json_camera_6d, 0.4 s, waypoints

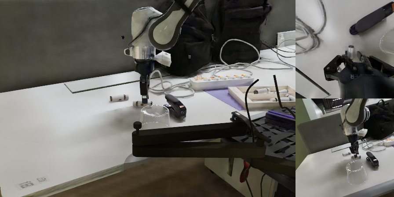R -9 1 1129, 3 93 36, -8 36 -93, 45. Camera 471, 0 -92 -38
{"arm": {"position": [-0.009, 0.001, 1.129], "rotation": [0.997, 0.003, -0.080, -0.076, 0.364, -0.928], "gripper": 0.045}}

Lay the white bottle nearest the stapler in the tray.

{"arm": {"position": [-0.015, 0.020, 1.141], "rotation": [0.998, 0.021, -0.057, -0.061, 0.379, -0.923], "gripper": 0.045}}
